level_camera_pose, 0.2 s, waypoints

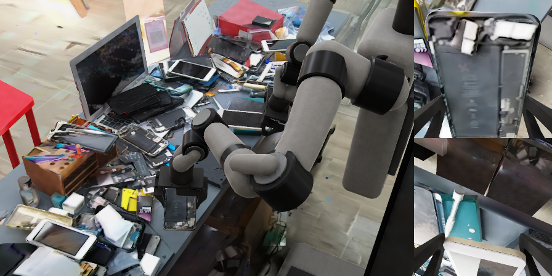R 176 936 1171, -23 94 26, -16 22 -96, 76. L -63 921 842, -5 100 -1, 100 5 -2, 76. Camera 1002, 0 65 76, 100 0 0
R544734543477594526484522404076 L484730460495600499600505498076

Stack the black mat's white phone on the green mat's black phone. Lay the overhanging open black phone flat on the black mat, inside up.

R549734551477594526486523404058 L484730460495600499600505498059
